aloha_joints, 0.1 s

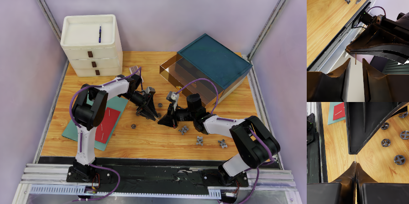R joints 31 89 34 28 -49 5, 233 -12 98, 11 95 -30, 88 -24 -42, 0. L joints -24 121 83 -53 66 -24, 253 13 112, -39 -83 -40, 23 -51 83, 19. Camera -164 1 957, 51 2 -86, 3 -100 -1
[-0.427, 2.110, 1.452, -0.925, 1.153, -0.427, 0.22, 0.548, 1.554, 0.588, 0.491, -0.851, 0.090, 0.00]

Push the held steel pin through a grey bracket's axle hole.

[-0.427, 2.110, 1.452, -0.925, 1.152, -0.427, 0.15, 0.548, 1.554, 0.588, 0.491, -0.851, 0.090, 0.00]
